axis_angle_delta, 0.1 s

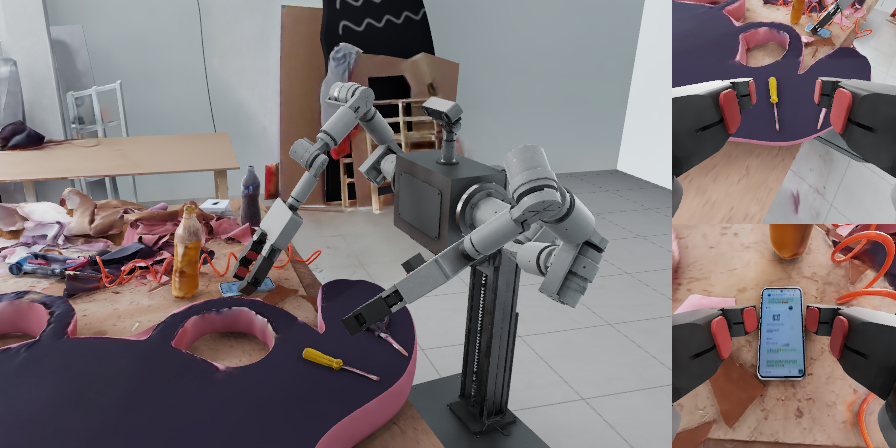R 673 -203 22, 59 -5 -81, -6 -100 1, 64. L 552 474 237, 32 -66 -68, -90 -44 1, 106. Base. Head 0 35. Camera 1037 1458 831, -36 -87 -34, -92 38 0

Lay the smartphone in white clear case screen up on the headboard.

right position: -0.3 0.1 0.7; rotation: -0.09 0.98 -0.17 0.2; gripper: 5.3
left position: 0.0 0.0 0.0
base: 0.0 0.0 0.0
head: 0.0 -0.1
